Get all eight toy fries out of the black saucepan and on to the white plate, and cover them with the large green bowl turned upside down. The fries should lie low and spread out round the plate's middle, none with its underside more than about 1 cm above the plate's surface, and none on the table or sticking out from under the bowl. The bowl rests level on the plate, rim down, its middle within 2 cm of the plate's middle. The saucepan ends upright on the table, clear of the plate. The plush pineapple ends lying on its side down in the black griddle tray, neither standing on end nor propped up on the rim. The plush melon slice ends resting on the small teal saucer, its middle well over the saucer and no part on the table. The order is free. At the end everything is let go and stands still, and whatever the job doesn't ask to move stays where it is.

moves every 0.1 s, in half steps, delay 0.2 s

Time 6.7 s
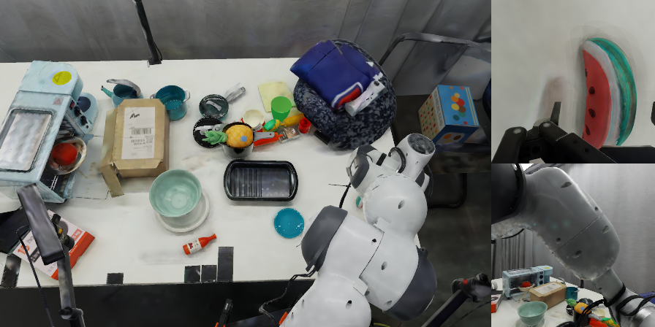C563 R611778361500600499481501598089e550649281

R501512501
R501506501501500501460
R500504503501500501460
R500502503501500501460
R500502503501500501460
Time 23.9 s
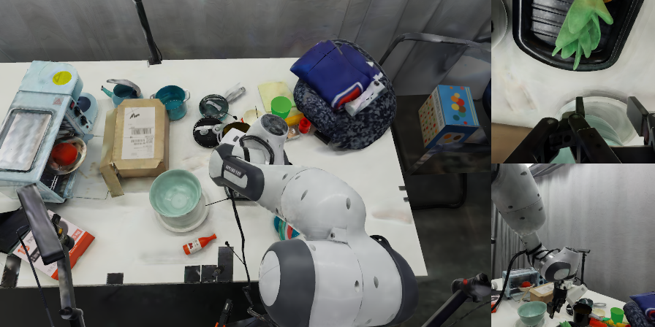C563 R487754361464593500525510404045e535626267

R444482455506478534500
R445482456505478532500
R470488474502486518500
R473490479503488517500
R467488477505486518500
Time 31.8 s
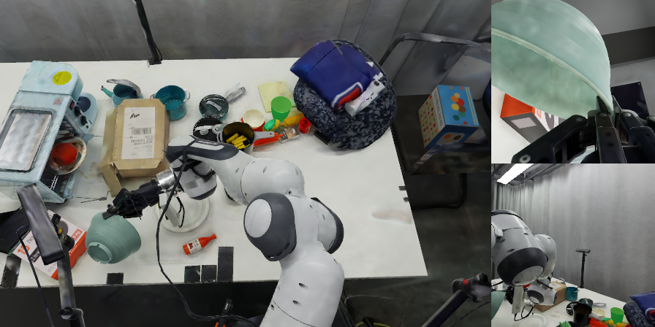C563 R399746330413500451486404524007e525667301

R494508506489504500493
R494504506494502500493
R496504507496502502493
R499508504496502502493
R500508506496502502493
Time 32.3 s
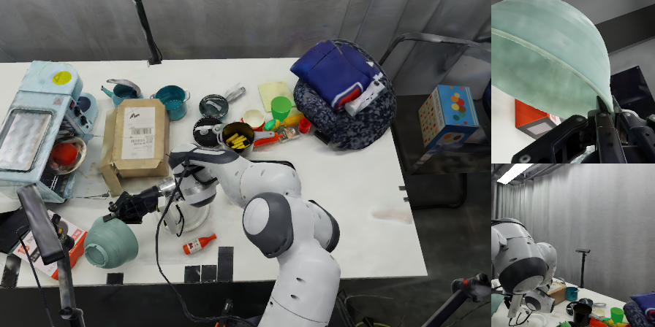C563 R398750330411497454485407533007e525671302

R499506507497502500493
R497506506497502500493
R497502506
R499498504
R499496504
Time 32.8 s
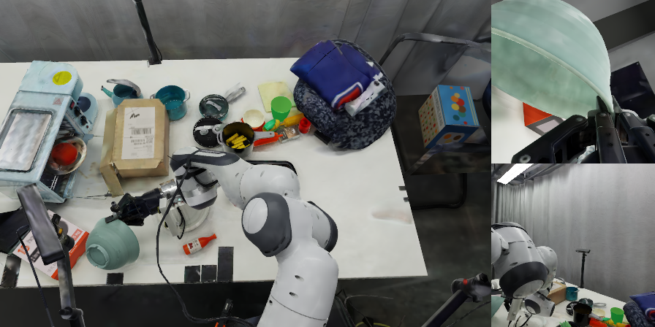C563 R398754331411496455486408536007e524674303

R499496504
R499496504
R499496504
R499496501
R499496501
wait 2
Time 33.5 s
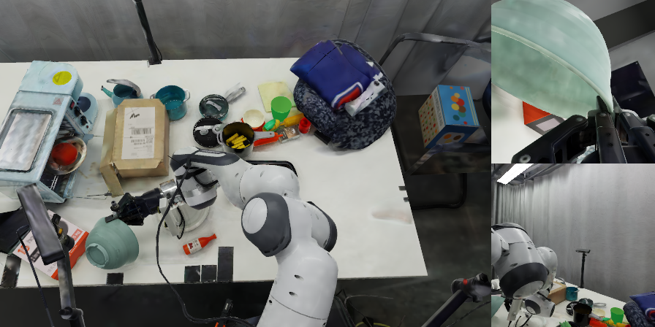C563 R398753331411496455486408536007e524674303

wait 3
R506506514508498497515
R513510529518498495515
R513516535522496491531
R509520528522496491522
R503528523525496491529
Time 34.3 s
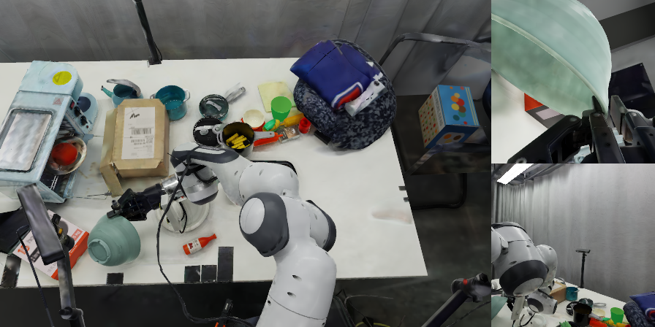C563 R400754336411503454483405526025e523672303

R503528523525498491520
R503528517522498491529
R502528513522498491520
R496534507524496492533
R494532506524498492527
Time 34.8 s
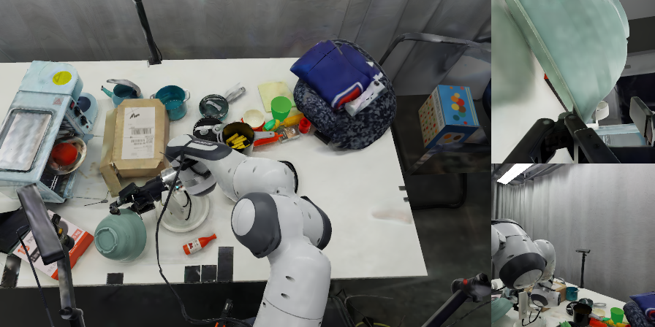C563 R401761341413520455476403504059e519670303

R496522502514498494518
R503516500510500496512
R506516500508498497500
R504520501508500497500
R501518501507498496500
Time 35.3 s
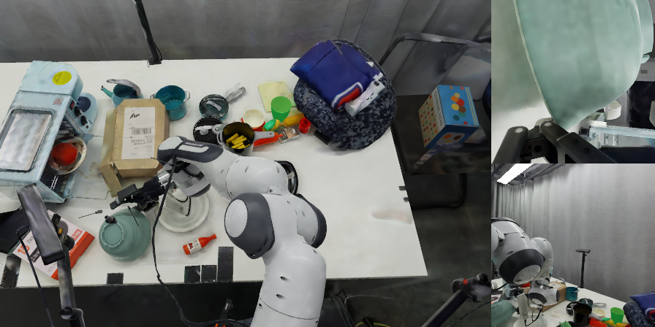C563 R401767342415530457471405490089e517668303

R501518501508500497500
R500518500508498497500
R501514501
R500508500
hold
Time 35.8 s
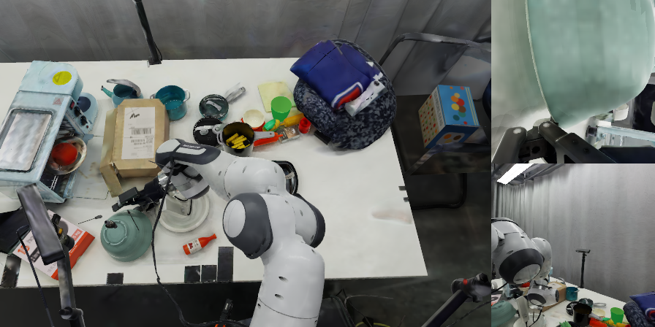C563 R401770342416534458470406485089e516669303

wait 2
R506502520
R511500538
R512488545
R511482538
R515444531514494497500
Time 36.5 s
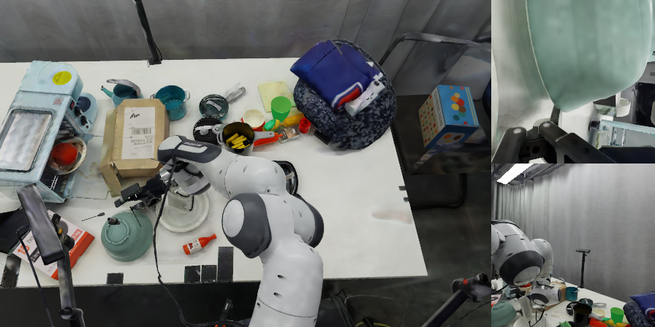C563 R403769349416534458470406485089e516666302

R525410529528488494500
R546390530535484489500
R561404528534484491500
R576428531532484492493
R579430534532486492493
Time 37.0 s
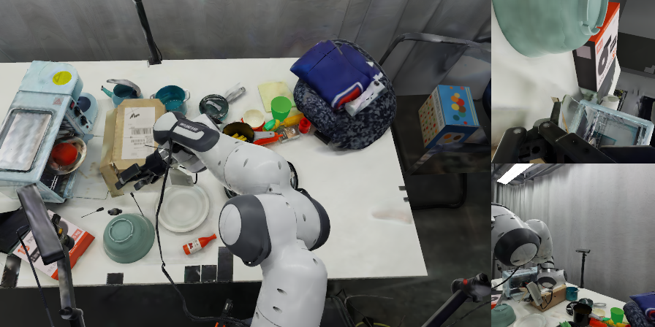C563 R411748358423549459467415459089e516655297

R569440530530488492492
R558456523524488495500
R558480523520490497493
R561484528520490497500
R563482530521490495493
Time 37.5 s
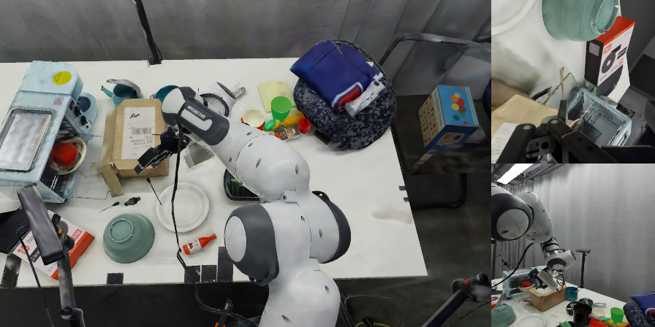C563 R430734367430563466470431434075e520642289

R561488528521490492500
R561498528520490494493
R563500530521490495500
R564500531521490495494
R564500531521492495500
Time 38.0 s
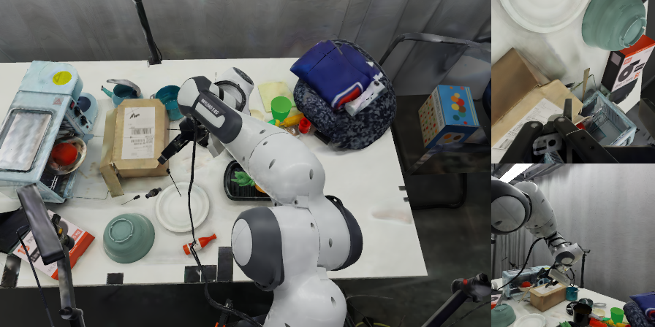C563 R447732376436572473474447419067e523640286

R561502531521492495492
R563504530521490495500
R563502530520490494493
R561500531521492495500
R561500531523490494493
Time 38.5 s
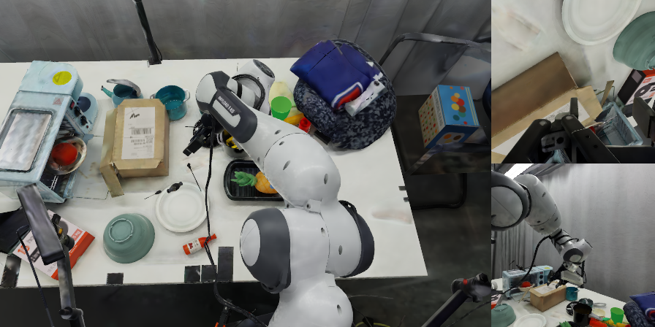C563 R463732384441579483479465409056e527639285

R563502530523490494500
R563502530521490495495
R564502531521492495500
R564506531521492495500
R560508533521490495500
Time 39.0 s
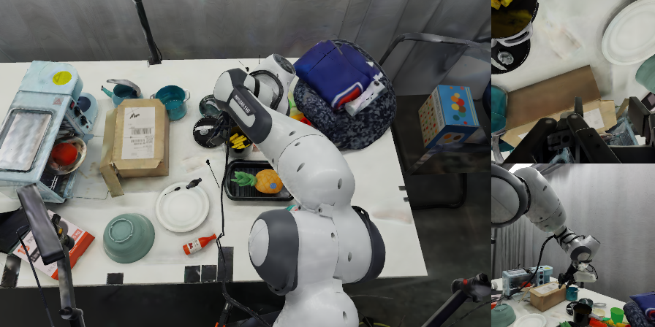C563 R479732392446584494485483403049e530638283

R559514531521490495500
R561518531521490495500
R560524530521492495500
R557528530521492495500
R554534530521490495500
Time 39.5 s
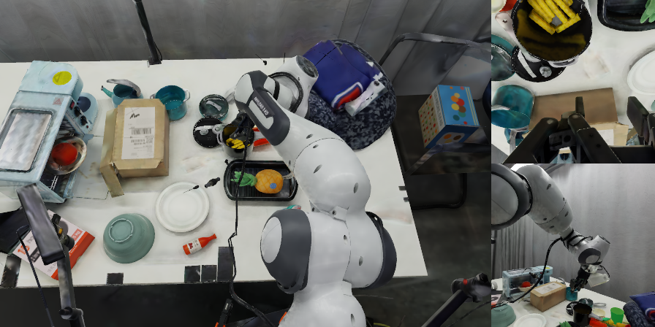C563 R495735400450586506494503400049e535640283

R552538527521490495500
R552540527521490495500
R550540526521492495500
R544540523520492497500
R536534520517492497500
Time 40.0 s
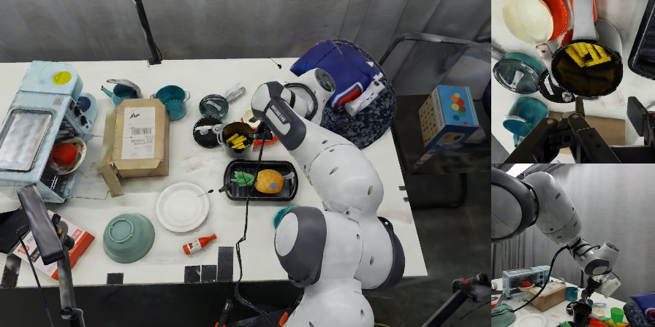C563 R510746408453586519504524403049e541645284

R529526516514494497500
R514512511508498497500
R511510508507498498500
R513510507507496498500
R517514508506498500500
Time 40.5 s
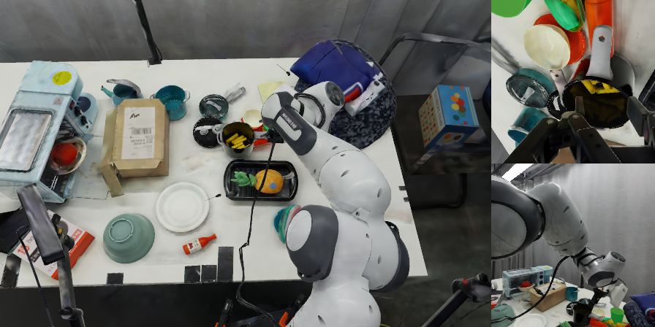C563 R516751411454585526508533406049e545650285

R514512505506498500500
R509508508506498500500
R509508505506498500500
R511510505504498498500
R511510505504498498500
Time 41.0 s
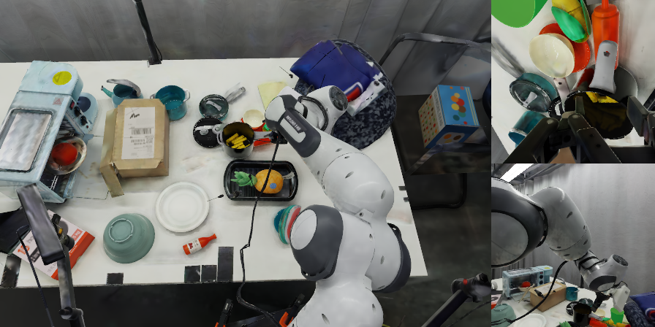C563 R519754413454584529510537408049e546652286

R504504504
hold
hold
hold
hold
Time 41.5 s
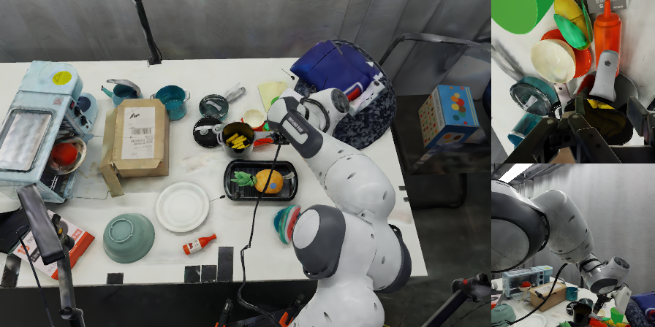C563 R520755413454584529511538408049e547654287

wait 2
R494524506
R489544512501504501500
R490540513
R493530510
R496520507
R494528506
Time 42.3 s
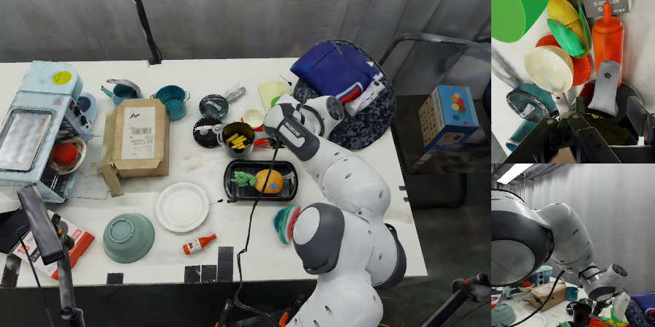C563 R518762415454583531509539409049e547658289

R496526507
R497516506
R499512504
R497516503
R499516504
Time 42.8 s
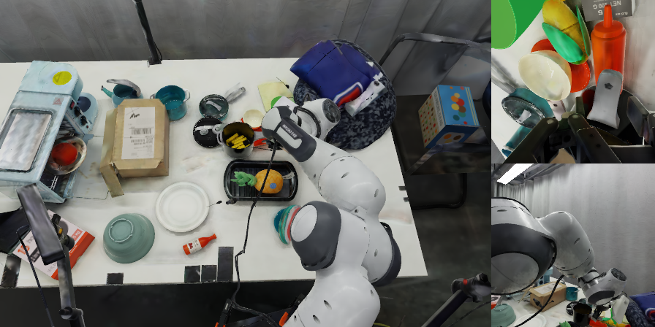C563 R517768416454583531509539408049e547661291

R499514504
R499512504
R499508504500500497460
R500504503500500497460
R500500503499502499460
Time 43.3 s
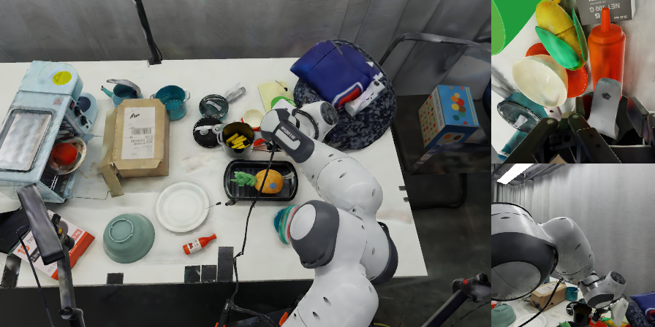C563 R516771416454583531510539408046e547663291

R503500500500502500464
R503500500500500500473
R500500500500500500474
R500500500500500500474
hold
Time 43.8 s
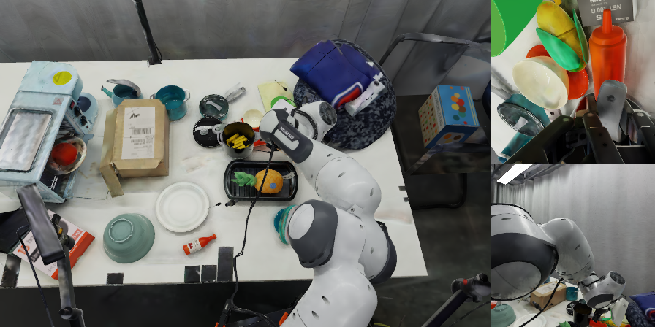C563 R516771416454583531509539408026e545661291

R497462503504496490490
R494422506510490481490
R482400499512486473490
R476416488512486470490
R468444478515486467490
R458450471515486467490
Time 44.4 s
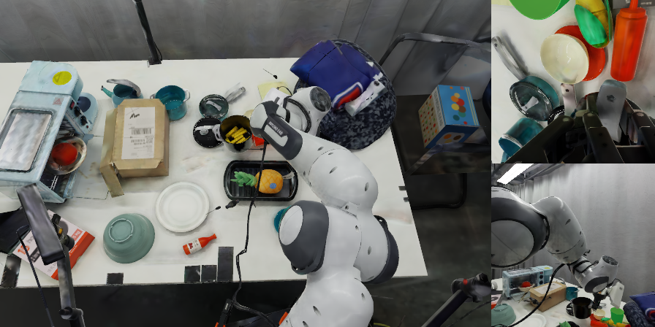C563 R514753417466588534526543414026e539649287

R451458464515486470490
R453466463515486470490
R453478463515486470490
R450480460515488470490
R447478460515488473490
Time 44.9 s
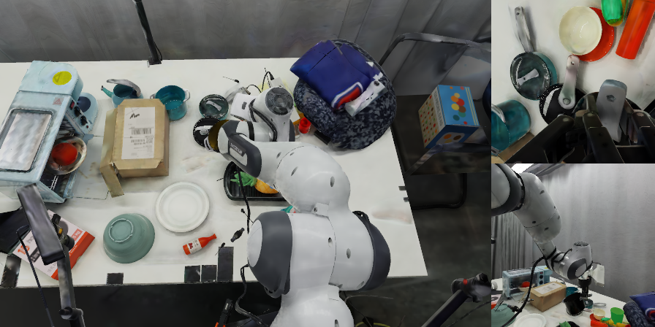C563 R500742407488589544553543427026e523632279

R448482459514486471490
R450488460514486471490
R447488460515488473490
R447490457515488473490
R448492456515486473490
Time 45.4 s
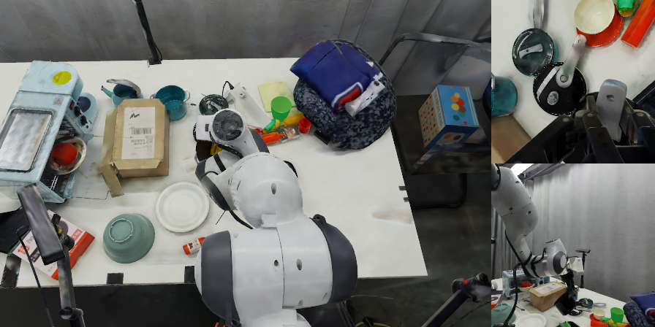C563 R487738398502585553570536439026e509625272

R447496457515486473490
R448498459515488473490
R450504457515488473490
R447506457515486473490
R450518457515486473490
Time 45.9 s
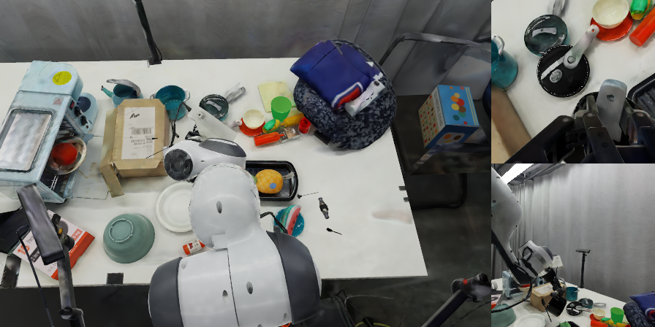C563 R473737387515575564585523453026e496621265

R452524460515486473490
R458516463521492473490
R465506467525498474490
R467498468529500472490
R465500467528500474490
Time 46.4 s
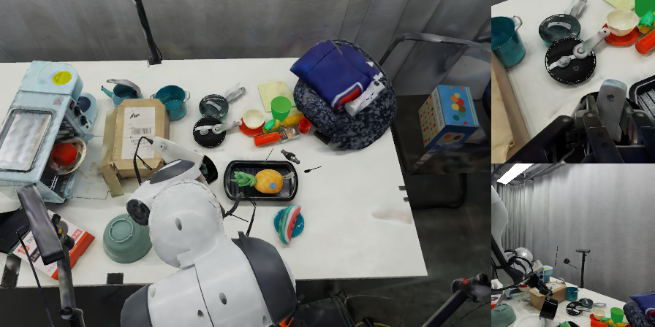C563 R461740376528556578593505463026e487621260

R465502467531500474490
R464502468528498474490
R470502465526498475490
R474502467522500480490
R487502468517500485490
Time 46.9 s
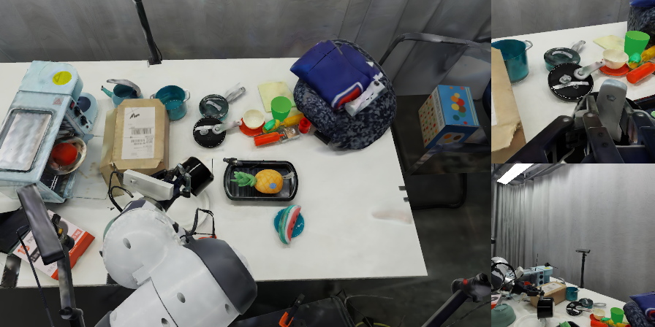C563 R454740367537527589593492463026e477624259

R492504468513500490490
R498502468510500493490
R496502466508500491490
R492504465508498491490
R496504466511498491490
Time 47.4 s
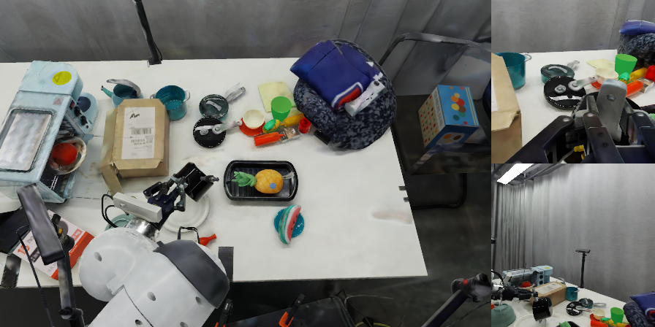C563 R452740359540514591592487462026e470627257

R496504466511500491490
R495504465510500490490
R495500470506500494490
R504496476
R520482505489498512490
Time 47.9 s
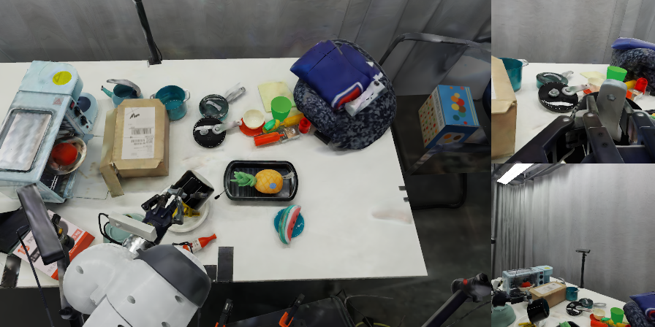C563 R452741351540505591590483461026e470627255

R533470526478498523490
R532470533476498522490
R520484522486498512490
R499506504494498506490
R500504506494498506490
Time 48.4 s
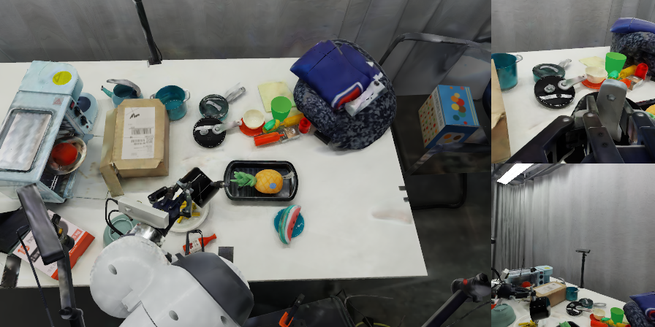C563 R459735355539522589592491462026e480619252

R506496511493498507490
R507492513493498507490
R506496508493498507490
R503498506493498504490
hold
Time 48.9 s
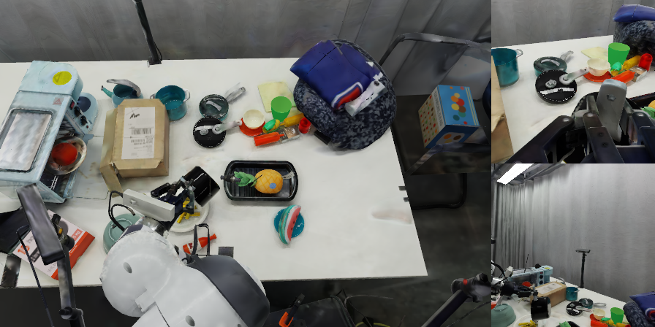C563 R460735357537530588593494463026e484618251

hold
R494502497
R496502499
hold
hold
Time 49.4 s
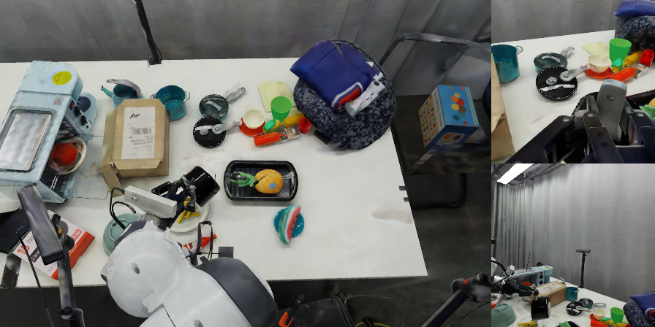C563 R460734358537531588593494463026e486617251

hold
hold
R505482521492504514490
R511462541485506527490
R517448555477508533490
R518456548477508533490
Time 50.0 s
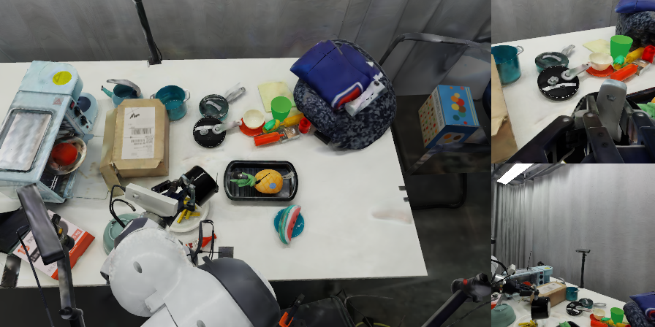C563 R462729363535541584592504461026e490616250

R509472545478508532490
R510472551479506530490
R512476553478506532490
R511482555478506532490
R507496556478506532490
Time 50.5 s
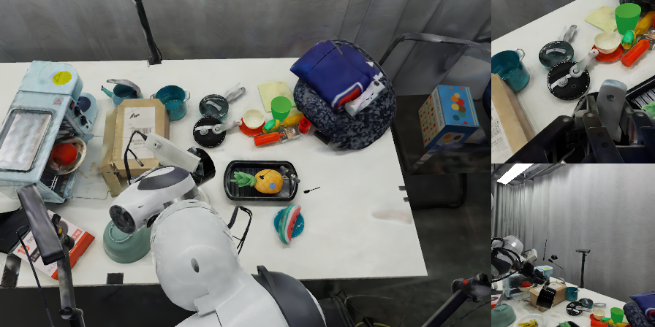C563 R466722375526563573586521452026e498614250

R506508561478508532490
R505524558478506534490
R505532555478506534490
R507546548479506533490
R507548545479506533490
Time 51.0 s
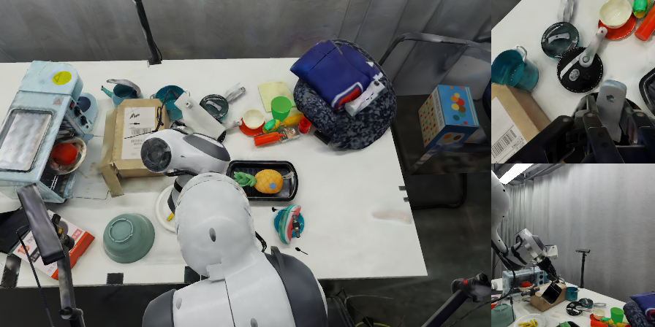C563 R470727390507582556572535440026e499619261

R504554540479506533490
R508554538481506534490
R505556535479506533490
R503558531481504534490
R503558531482504533490
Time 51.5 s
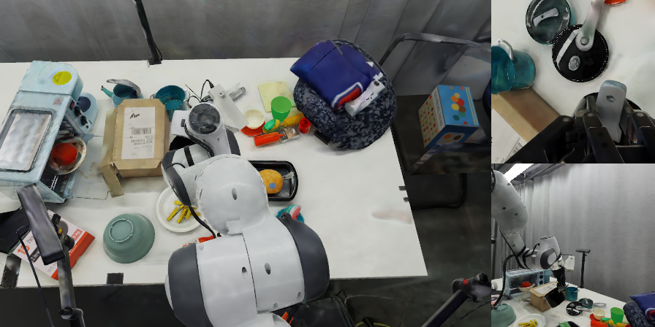C563 R472740399487590542557541429026e505627274

R503560528484506531490
R500562523482506530490
R500558520482506530490
R502532513490502519490
R502526507493502516490
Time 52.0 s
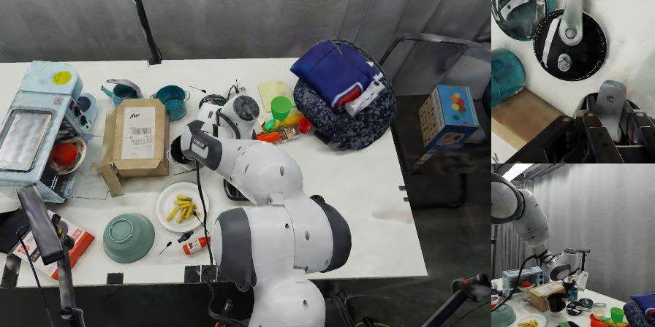C563 R474757404464589528540541418026e517640287

R494526500492504517490
R500536503490504519490
R509528508493502513490
R497514503497502509490
R493510502499502507490
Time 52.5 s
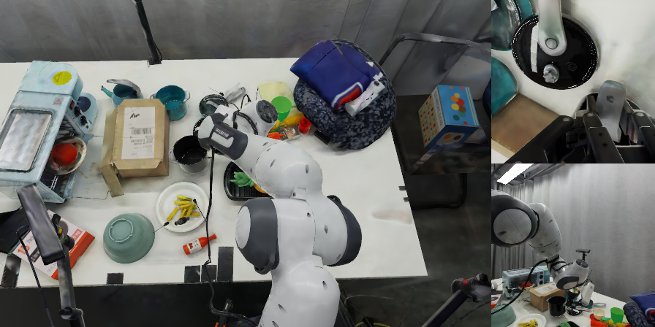C563 R476766405454586522533540414026e524648293

R499516501
R503516503499500504490
R499510504499500504490
R497510503497500506490
R500510503
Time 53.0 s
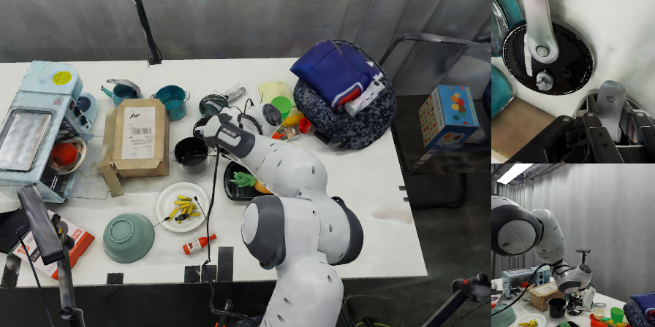C563 R475769404451584521530539413026e526652294

R500506503500502503527
R499500501500502503527
R499500501500500500527
R499500501500500500519
R499500501500500500511
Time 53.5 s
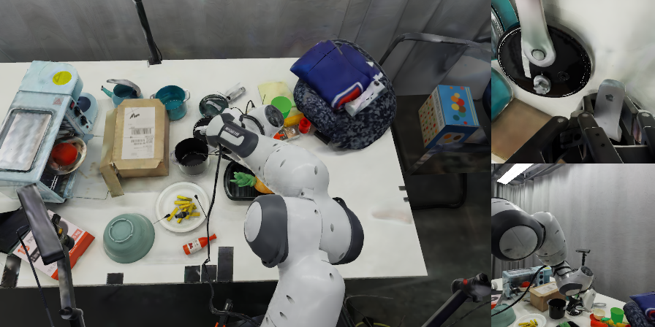C563 R475771405449584520529539412042e527654295

hold
hold
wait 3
R494460492497504494500
R490420485493510490500
R472424460490514485500
